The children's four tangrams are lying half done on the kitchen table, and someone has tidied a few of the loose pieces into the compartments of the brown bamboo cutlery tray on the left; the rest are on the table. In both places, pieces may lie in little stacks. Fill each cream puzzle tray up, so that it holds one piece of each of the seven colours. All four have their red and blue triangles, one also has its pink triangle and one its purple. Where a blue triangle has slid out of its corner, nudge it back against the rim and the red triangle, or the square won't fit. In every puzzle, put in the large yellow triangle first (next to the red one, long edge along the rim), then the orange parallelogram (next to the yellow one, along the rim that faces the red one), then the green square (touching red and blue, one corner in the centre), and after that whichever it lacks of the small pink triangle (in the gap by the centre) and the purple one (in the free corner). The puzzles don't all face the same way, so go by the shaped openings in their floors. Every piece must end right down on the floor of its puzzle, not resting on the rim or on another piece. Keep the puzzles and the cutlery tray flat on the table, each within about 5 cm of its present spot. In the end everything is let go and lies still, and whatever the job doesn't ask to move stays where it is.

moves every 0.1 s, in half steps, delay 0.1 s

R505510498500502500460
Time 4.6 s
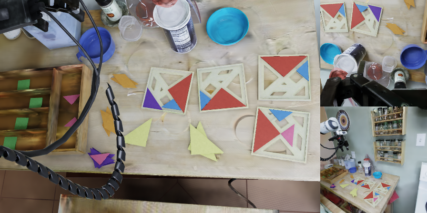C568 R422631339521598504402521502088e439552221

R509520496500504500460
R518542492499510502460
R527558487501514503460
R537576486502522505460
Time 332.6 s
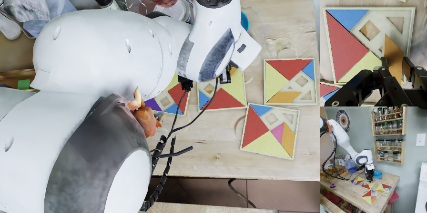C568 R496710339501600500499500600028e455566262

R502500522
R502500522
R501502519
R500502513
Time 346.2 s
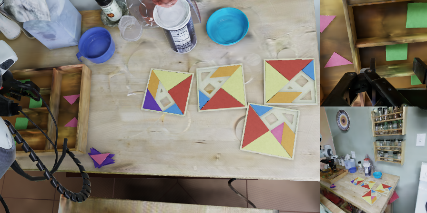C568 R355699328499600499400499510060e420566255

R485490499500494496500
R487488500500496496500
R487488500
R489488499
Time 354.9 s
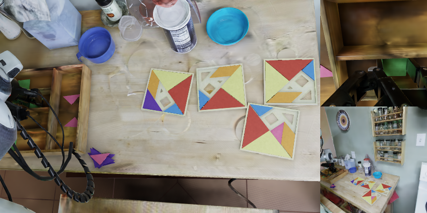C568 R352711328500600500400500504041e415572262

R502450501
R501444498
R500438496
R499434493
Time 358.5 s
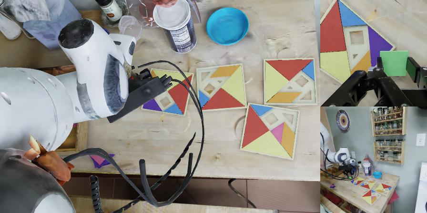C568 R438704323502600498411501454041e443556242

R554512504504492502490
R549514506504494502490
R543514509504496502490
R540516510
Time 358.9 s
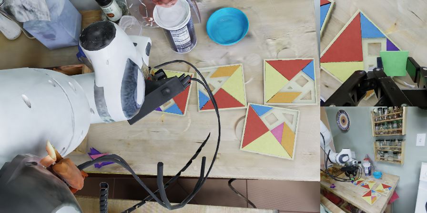C568 R447706321502600499414501449041e445556242

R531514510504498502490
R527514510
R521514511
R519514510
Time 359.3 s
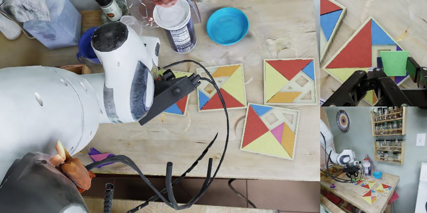C568 R451707321502600499415501448041e446556244

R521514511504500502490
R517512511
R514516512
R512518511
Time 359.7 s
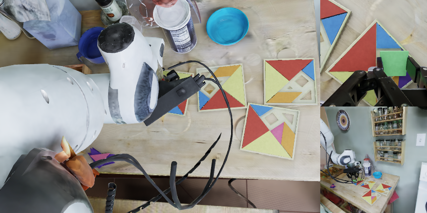C568 R453708321501600499415500447041e446557245

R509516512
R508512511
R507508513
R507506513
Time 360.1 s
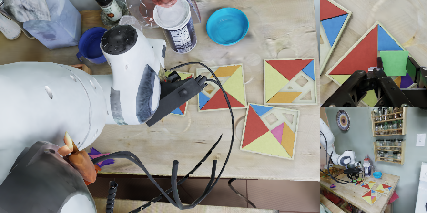C568 R454710321501600499415500447041e446557246

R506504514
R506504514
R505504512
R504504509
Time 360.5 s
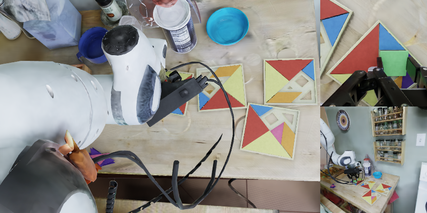C568 R454710322501600500415500447041e446557247

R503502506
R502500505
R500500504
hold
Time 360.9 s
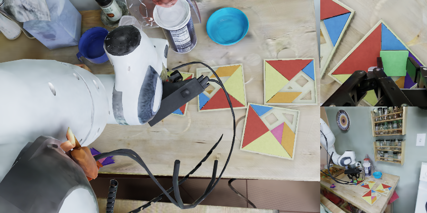C568 R455711322501600500415501448041e446557247

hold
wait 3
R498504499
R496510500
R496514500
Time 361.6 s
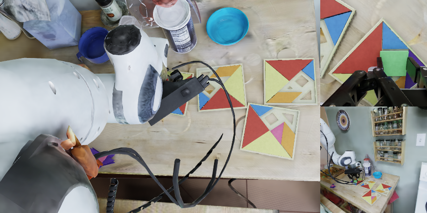C568 R455711322501600500415501448041e446558248

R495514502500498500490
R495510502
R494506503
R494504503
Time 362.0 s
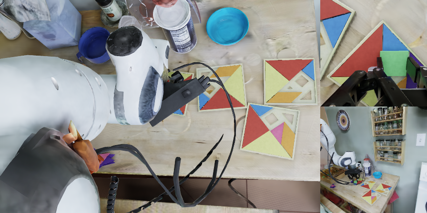C568 R455712322501600500415500447041e446558249

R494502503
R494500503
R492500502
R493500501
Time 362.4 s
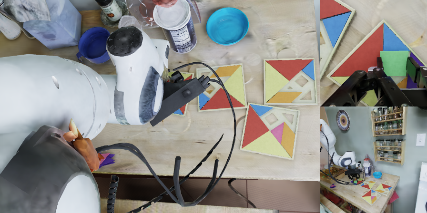C568 R455713322501600500415501447041e446558250

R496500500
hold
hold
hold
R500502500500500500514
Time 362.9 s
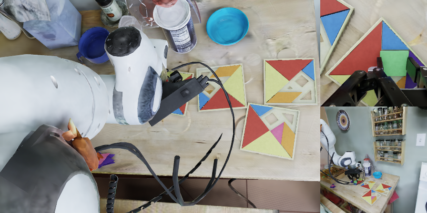C568 R454713323501600500415501447041e446558250

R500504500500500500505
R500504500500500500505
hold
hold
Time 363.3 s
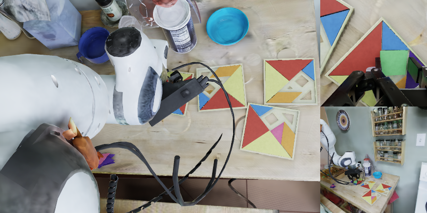C568 R454713323501600500415501447046e446559250

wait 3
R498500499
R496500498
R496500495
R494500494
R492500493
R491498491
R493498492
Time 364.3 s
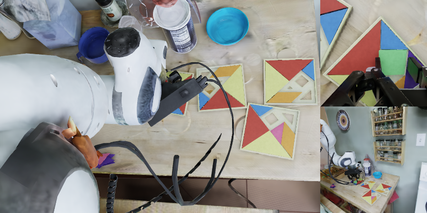C568 R453713323501600500416501447046e445559250

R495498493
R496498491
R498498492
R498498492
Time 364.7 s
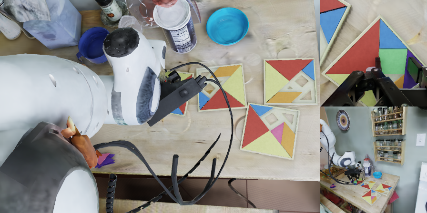C568 R453713323501600500416501446046e445559250

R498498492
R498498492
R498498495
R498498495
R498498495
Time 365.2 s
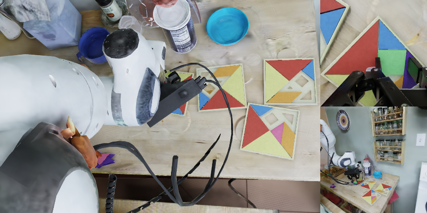C568 R453713322501600500416501446046e445559250

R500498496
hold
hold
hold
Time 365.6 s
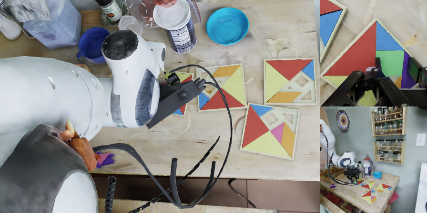C568 R452713321500600500415500447046e445558250

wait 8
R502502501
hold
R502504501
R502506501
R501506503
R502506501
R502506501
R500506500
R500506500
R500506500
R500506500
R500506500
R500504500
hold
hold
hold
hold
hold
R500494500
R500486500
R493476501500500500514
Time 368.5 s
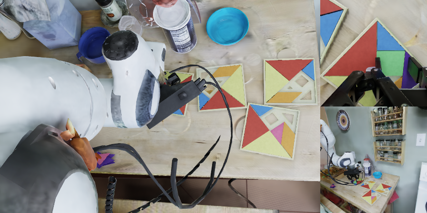C568 R453713321501600500415501447046e445558250

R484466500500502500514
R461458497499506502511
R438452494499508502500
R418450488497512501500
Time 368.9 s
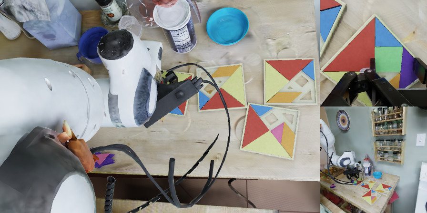C568 R450712322501600501415502447060e445558248

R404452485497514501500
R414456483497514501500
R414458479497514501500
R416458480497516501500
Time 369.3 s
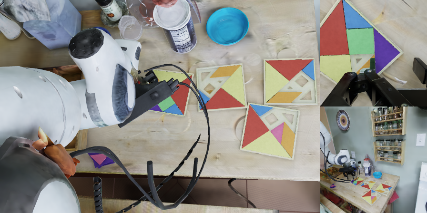C568 R437708322501600501413502451060e442557245

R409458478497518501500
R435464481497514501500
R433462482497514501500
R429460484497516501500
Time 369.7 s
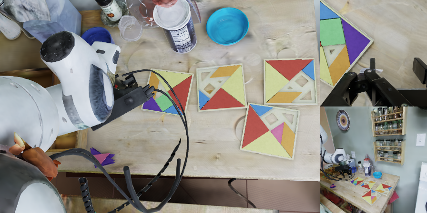C568 R425705321501600501410501457060e441556242

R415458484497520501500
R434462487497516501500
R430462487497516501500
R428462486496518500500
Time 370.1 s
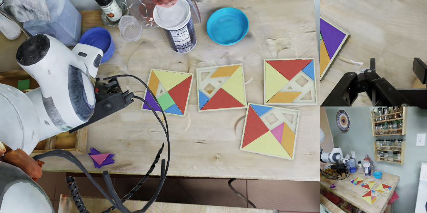C568 R414703319500600502407501464060e439555240

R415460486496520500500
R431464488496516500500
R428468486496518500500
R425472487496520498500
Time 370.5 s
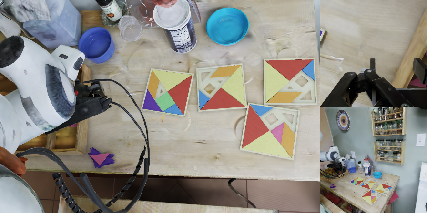C568 R403700318500600501404501471060e437555239

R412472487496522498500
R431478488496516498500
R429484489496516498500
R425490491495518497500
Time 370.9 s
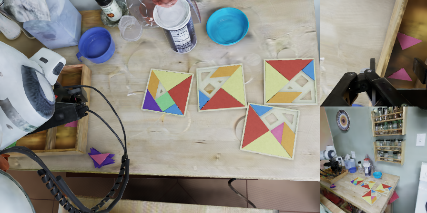C568 R392698317500600502402500479060e435555238

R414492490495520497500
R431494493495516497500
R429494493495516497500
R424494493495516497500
